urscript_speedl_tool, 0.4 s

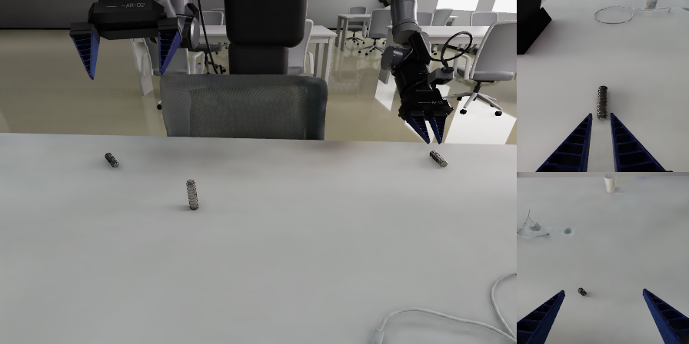R -204 93 470, 12 60 -79, -99 4 -12, 103. L 423 292 647, -2 45 -89, -100 -1 2, 26. Camera 330, 0 51 86, 100 0 0

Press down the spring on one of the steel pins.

speedl(in_tool([0.000, 0.000, 0.000, 0.00, 0.00, 0.00]), a=5) # right
rq_move(0) # right
speedl(in_tool([-0.018, -0.001, 0.018, -0.05, 0.00, 0.03]), a=5) # left
rq_move(191) # left
